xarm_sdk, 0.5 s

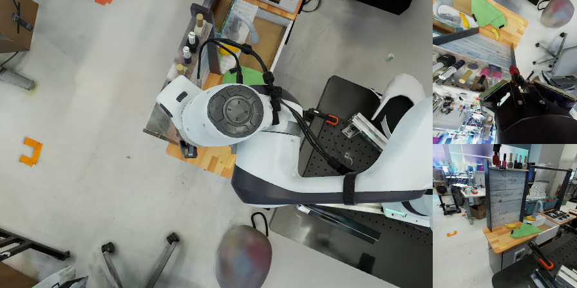R 685 132 546, 29 11 -95, -44 90 -3, 14. Camera 584 162 1259, 2 -5 -100, -91 -42 0
arm.set_servo_cartesian([685.4, 131.7, 545.5, -178.1, 17.9, -153.5])
arm.set_gripper_position(140)

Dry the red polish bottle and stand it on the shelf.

arm.set_servo_cartesian([737.8, 134.3, 571.1, -178.8, 16.6, -152.1])
arm.set_gripper_position(3)
